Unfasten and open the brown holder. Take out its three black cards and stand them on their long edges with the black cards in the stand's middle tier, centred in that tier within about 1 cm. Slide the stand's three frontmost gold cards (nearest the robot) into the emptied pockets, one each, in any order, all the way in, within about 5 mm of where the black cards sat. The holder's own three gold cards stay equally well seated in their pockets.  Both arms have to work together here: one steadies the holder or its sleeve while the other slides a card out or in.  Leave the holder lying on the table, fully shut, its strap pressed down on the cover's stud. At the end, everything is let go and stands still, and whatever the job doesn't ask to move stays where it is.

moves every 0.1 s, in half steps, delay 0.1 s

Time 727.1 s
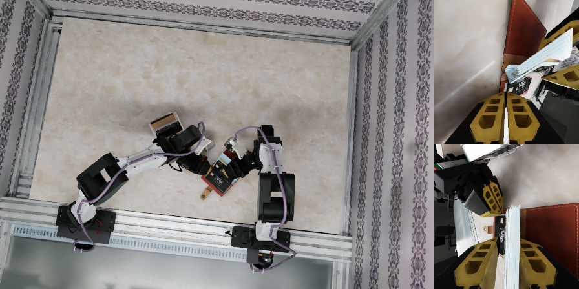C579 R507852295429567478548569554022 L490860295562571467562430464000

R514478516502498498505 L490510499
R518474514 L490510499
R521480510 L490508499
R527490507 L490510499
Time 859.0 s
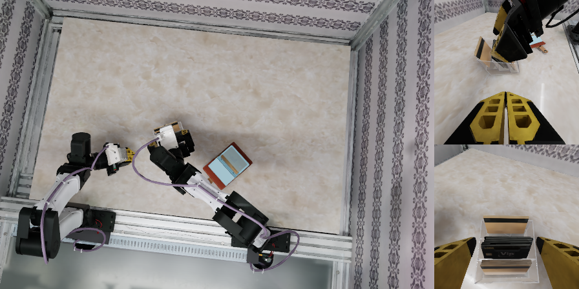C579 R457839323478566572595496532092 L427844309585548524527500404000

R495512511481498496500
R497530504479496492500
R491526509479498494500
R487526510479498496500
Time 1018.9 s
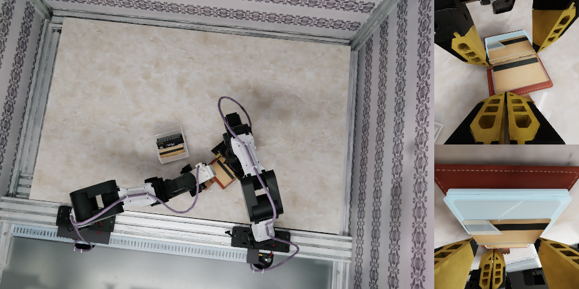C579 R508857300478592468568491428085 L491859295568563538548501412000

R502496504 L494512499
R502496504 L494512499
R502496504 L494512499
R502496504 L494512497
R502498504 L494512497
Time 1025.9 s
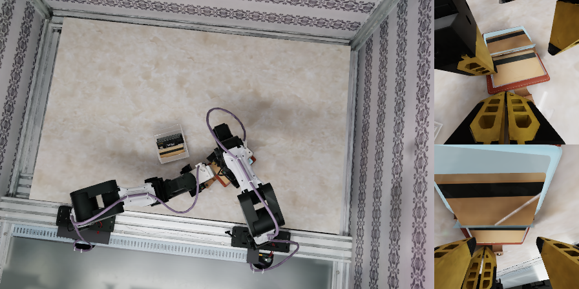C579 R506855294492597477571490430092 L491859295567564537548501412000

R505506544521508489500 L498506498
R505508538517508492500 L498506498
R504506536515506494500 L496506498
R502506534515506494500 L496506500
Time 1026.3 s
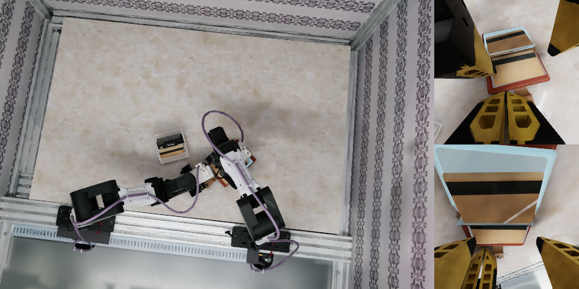C579 R506855294495598482570491429092 L491859295567564537548501412000

R501506528511504495500 L496506500
R500504520508504497500 L498506498
R499504512 L498506498
R499504506 L496506498
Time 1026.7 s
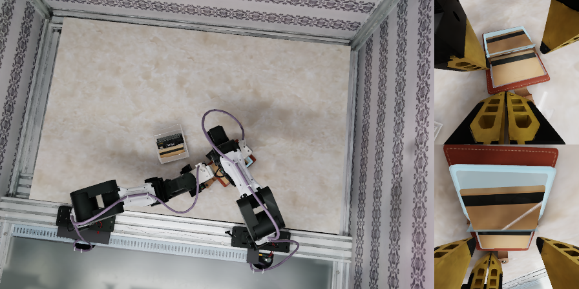C579 R506856298497599488568493427092 L491859295567564537548501412000

R498502502 L496508500
L496506498
L498506498
R500504500498498500495 L498508498
R500504502498498500495 L496508498
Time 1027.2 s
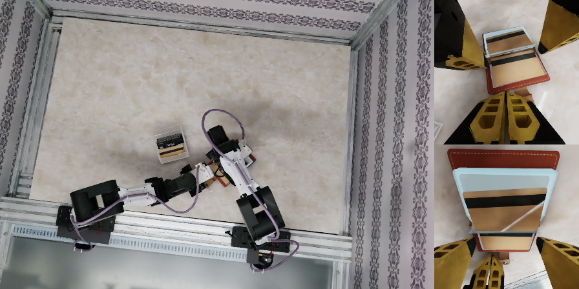C579 R506856298497599488568493427091 L491859295567564537548501412000

R500504504500498500490 L496506498
R500504504500498500490 L496506498
R501502506502498502490 L498506498
R500500504502498502490 L496506500
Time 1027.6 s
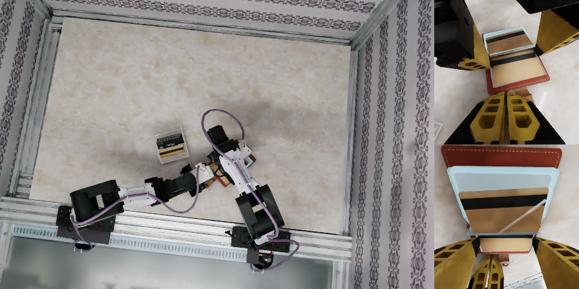C579 R506857298498599488568492427078 L491859295567564537548501412000

R500500504500498502490 L496508500
R502500502500498500493 L496506498
L498506498
L498506498
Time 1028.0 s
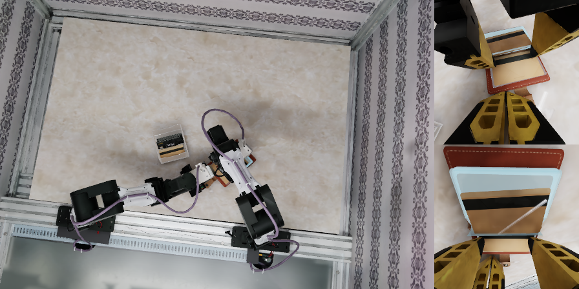C579 R506857298497599488568493427067 L491859295567564537548501412000

L496506498
L496508498
L496506498
L496506498
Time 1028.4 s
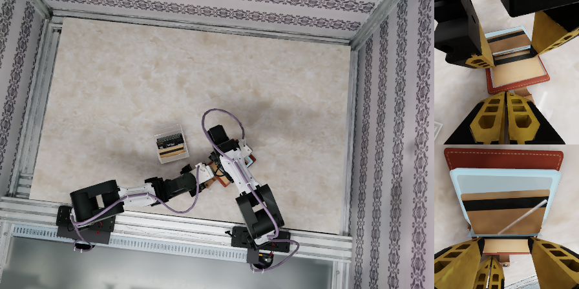C579 R506857299497599488568493427066 L491859295567564537548501412000

L496506498
L496506500
L496506500
L496506498
L498506498
R500500502 L498506498
R502500504 L496506498
R505500505 L496508498
R507500505 L496506498
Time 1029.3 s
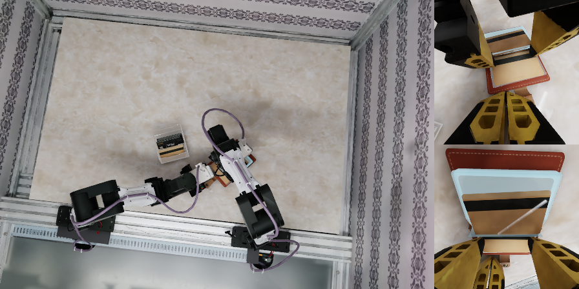C579 R506857299497599488568493427066 L491859295567564537548501412000

R509500505 L496506498
R509500505 L496506498
R509500505 L496506498
R507500505 L496506498
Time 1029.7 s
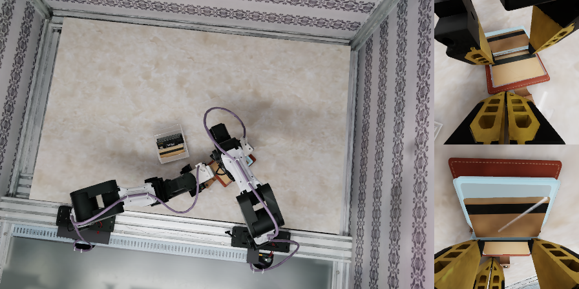C579 R508857300497599488568493427066 L491859295567564537548501412000

R507500505 L496506498
R507502505 L496506500
R509500505 L496506500
R509500505 L496506498
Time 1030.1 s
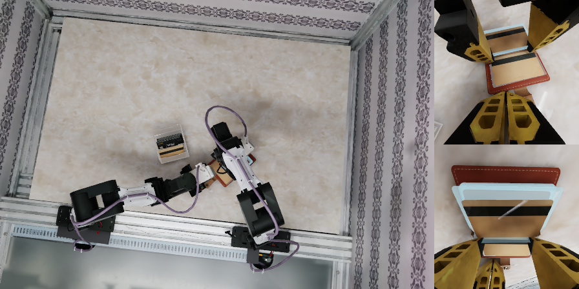C579 R508857301497599488568493427066 L491859295567564537548501412000

R506500503 L498506498
R504500502 L498506498
L496506498
L496506498
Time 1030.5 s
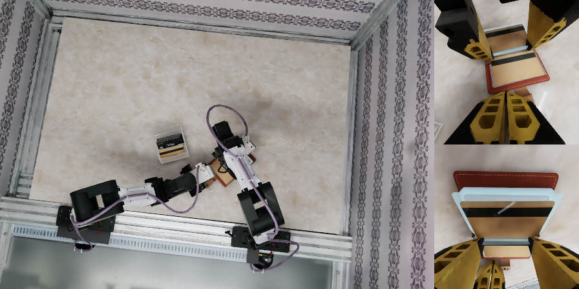C579 R509857302497599488568493427066 L491859295567564537548501412000

L496506500
L496508498
L496506498
L498506498
L496506498
R504500502 L496506498
R506500501 L496506498
R506498501 L496506498
R504498502 L496506498
R506498503 L496506498
R504498502 L496506500
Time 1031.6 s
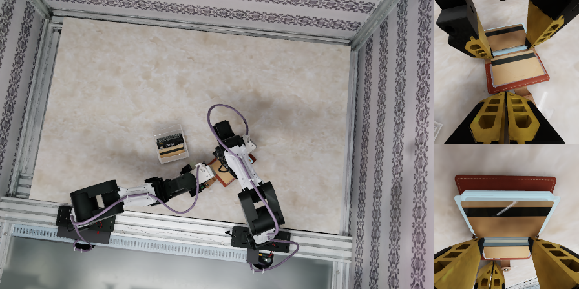C579 R510857302497599488569493427066 L491859295567564537548501412000

R504498500 L496508500
L496508498
L498506498
L498506498
L496508498
L498506498
L496506498
L496506500
R497500494 L496506500
R493498491 L498506498
R488498487 L498506498
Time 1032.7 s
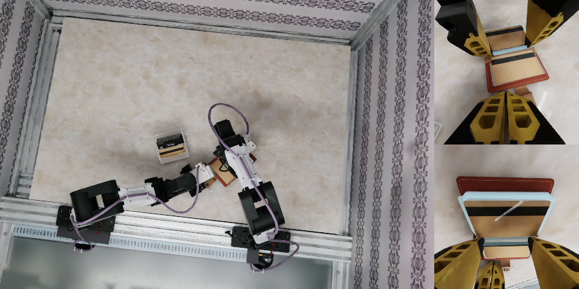C579 R510857302497599488569493428066 L491859295567564537548501412000

R484496484 L498506498
R488496485 L496506500
R488496485 L496506498
R490496485 L496506498
R490496485 L498506498
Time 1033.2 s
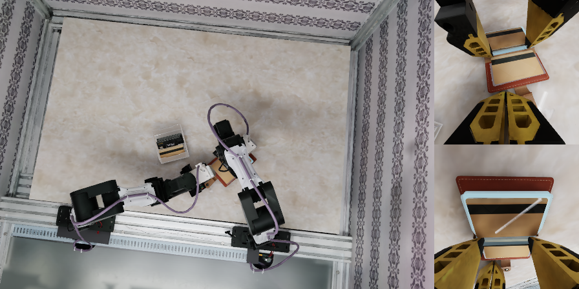C579 R510857302498599488568493427066 L491859295567564537548501412000

R490496485 L496506498
R490496487 L496506498
R492496487 L496506498
R497498488 L496508498
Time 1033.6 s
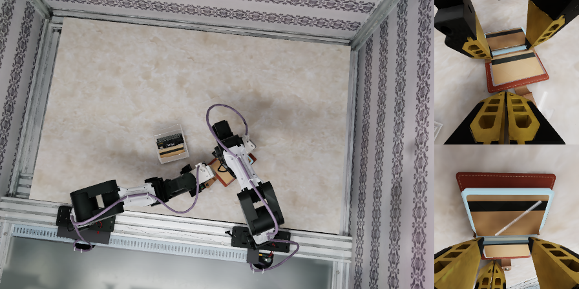C579 R509857302498599488568493427066 L491859295567564537548501412000

R499498490 L496506498
R499498492 L496506500
R499498494 L496506500
L496506498
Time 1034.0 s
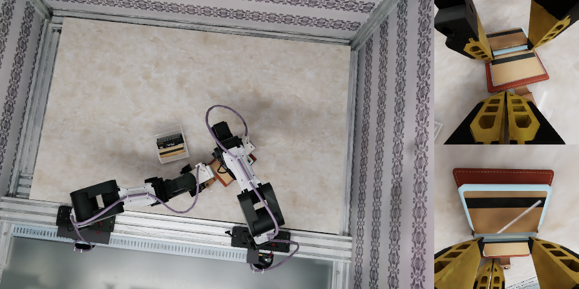C579 R509857301498599488568493427066 L491859295567564537548501412000

L498506498
L498506498
L496506498
L496508498
L496498498
L498486498
L498478498
L498468498
L504468503
L515466508
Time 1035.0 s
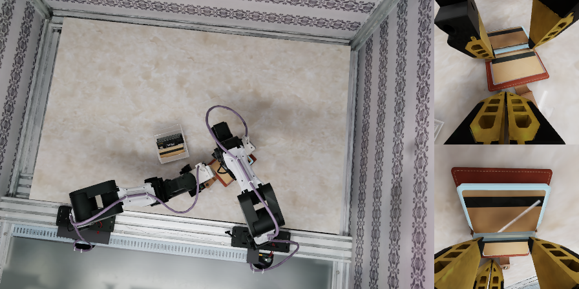C579 R509857301498599488568493427066 L490859295566565537548501412000

L526466511
L532468512
L532474512503500492500
L529480511503500490500
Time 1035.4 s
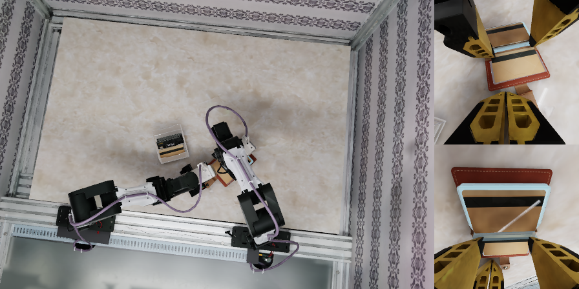C579 R509857301498599488568493427066 L490859295563568536548502412000

L527486511503500490500
L527492511503500490500
L523496509503500492500
L521502508501500492500
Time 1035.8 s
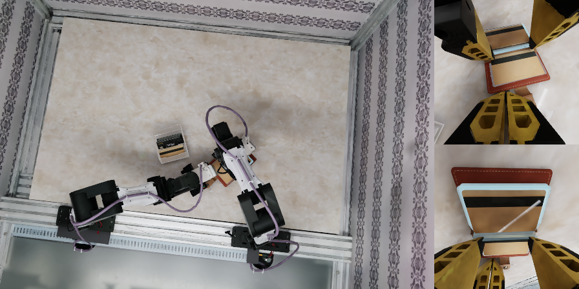C579 R509857301498599488568493427066 L491859295565567537548502412000

L517504506501500494500
L515508506
L511508505
L508508503
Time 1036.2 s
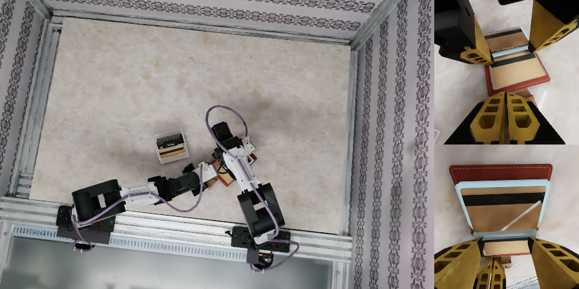C579 R509857301498599488568493427066 L493859296566565537548502412000

L506508503
L506508503
L504508503
L506508503
L506508503
L506508503
R500480502500500500522 L504506502
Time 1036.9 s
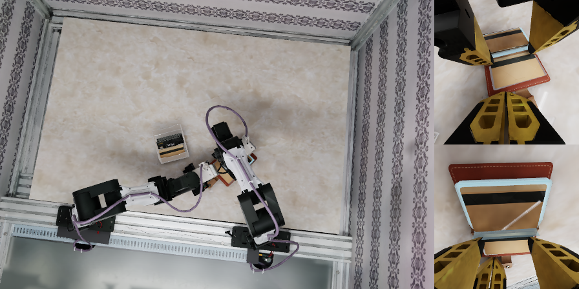C579 R509857301498599488568493427066 L493859296567564537548501412000

R502460502500500500522 L502504500
R505460507502484502511 L500502500
R504466518504468503500 L498502498
R507480521504454503500 L496500498
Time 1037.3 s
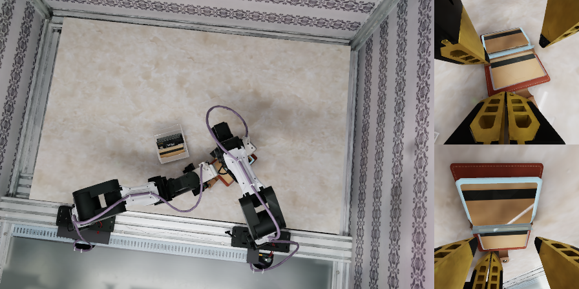C579 R509853300499599487570492429087 L493859296567564537548501412000

R509488523504446503500 L494498497
R511488527504444503500 L494498497
R514488531504442503500 L494498499
R512488531506442503500 L496498498
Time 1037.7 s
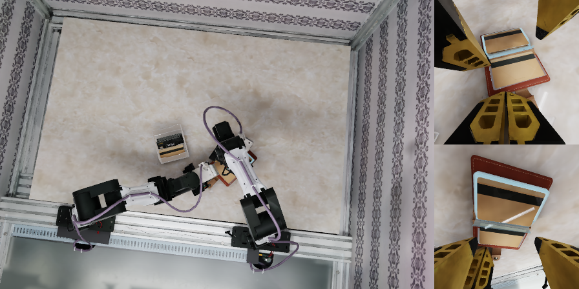C579 R510852300499599487586494449087 L493859296567564538548501412000

R512490531506440503500 L496498497
R514490531506440501500 L496498498
R516490532506440501500 L496498497
R516490534508440501500 L494498499
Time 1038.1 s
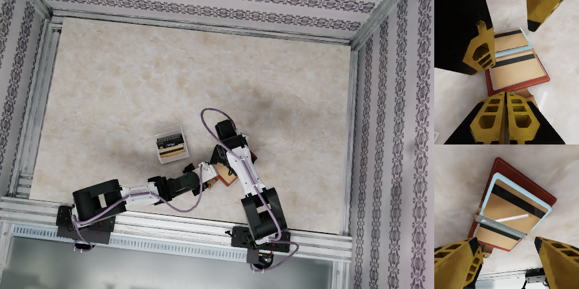C579 R511852301500599487597496475087 L493859296567564538548501412000

R516490534508440501500 L494498499
R516490534508440501500 L494498499
R517490538508440501500 L496498497
R517490538510440501500 L496498497
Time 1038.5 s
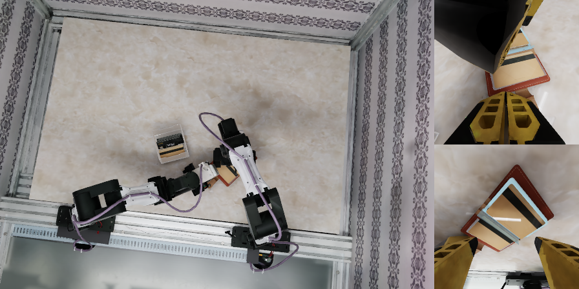C579 R513851301501599488600499503087 L493859296567564538548501412000

R517490538510440501500 L494498497
R517492538510440501500 L494498499
R517492540510440501500 L494498499
R517490542510440501500 L496498497
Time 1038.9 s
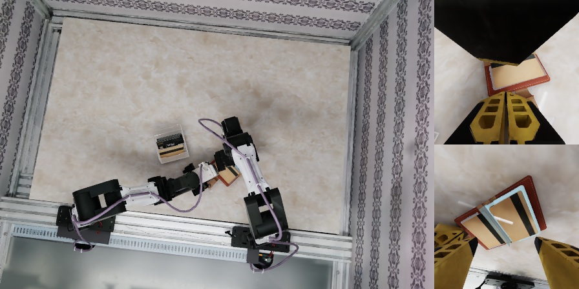C579 R515851302502599489595501530087 L493859296567564538548501412000

R515490544512440501500 L496498497
R515492542510440501500 L496498498
R515494541510440501500 L494498499
R513502541510452501500 L494498499
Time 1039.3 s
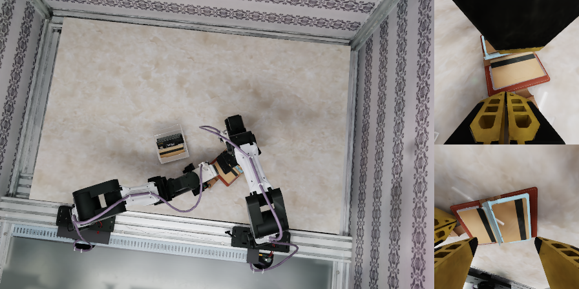C579 R517850304503600491583502556087 L493859296567564538548501412000

R511510539510464501500 L496498497
R509512537510476501500 L496498498
R507518537510486499500 L496498498
R506524536508494499500 L494498499
